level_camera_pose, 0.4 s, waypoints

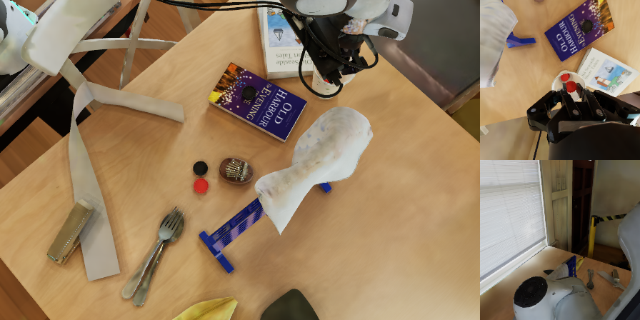R 183 817 416, -1 100 -2, -48 1 88, 31. Camera 941, 0 97 26, 100 0 0
R546704354499600498452501588031

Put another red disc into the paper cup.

R549713354499600500453499588005
